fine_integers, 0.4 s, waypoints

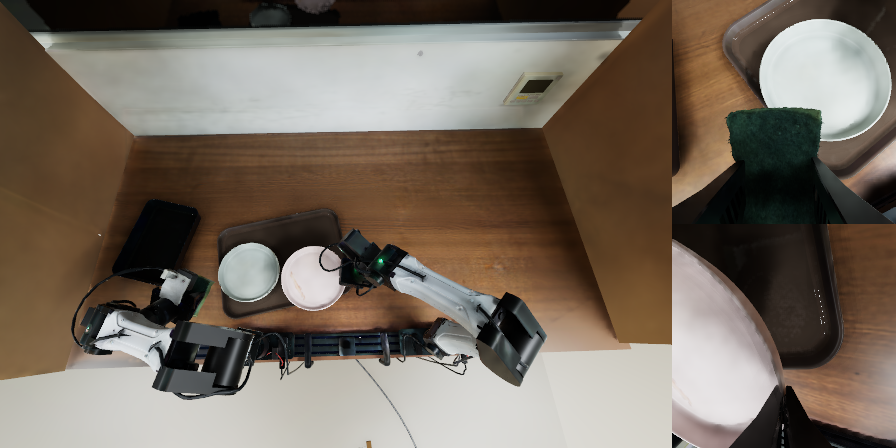R 171 -2 96, 0 36 -93, -10 -93 -36, 3. L 138 399 143, 53 -25 -81, -42 -91 0, 39. Camera 21 32 913, 36 -1 -93, -3 -100 0
17130,-220,9569,-27689,1394,205,280,13762,39927,14254,28007,-6172,9058,3922

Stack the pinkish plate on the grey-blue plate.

22988,15521,10370,-27697,-3287,505,0,13366,39698,14176,28027,-6455,8844,0
